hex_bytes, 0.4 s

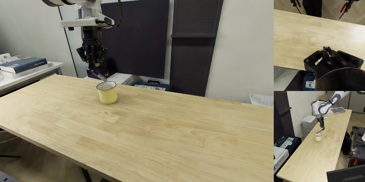R -194 195 564, -8 95 -30, -97 0 26, 17. Camera 391, -3 48 88, 100 7 0

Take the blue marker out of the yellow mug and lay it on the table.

7FB7F6810803809802FFE
